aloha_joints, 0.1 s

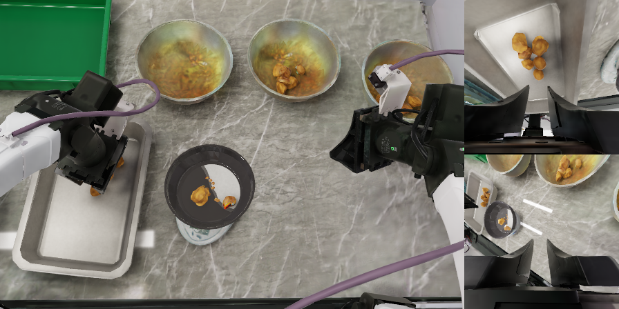R joints -9 71 55 -41 -34 -14, 292 -260 161, 54 49 -69, 39 -87 -32, 29. L joints -27 97 66 -51 -1 -4, 262 177 62, 12 -4 -99, -38 -93 -1, 39. Camera 3 -10 848, 37 -8 -93, -2 -100 8
[-0.471, 1.691, 1.146, -0.895, -0.023, -0.074, 0.48, -0.153, 1.245, 0.967, -0.712, -0.597, -0.248, 0.36]

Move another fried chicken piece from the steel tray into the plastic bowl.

[-0.460, 1.660, 1.140, -0.887, -0.008, -0.047, 0.49, -0.153, 1.245, 0.967, -0.712, -0.597, -0.248, 0.37]
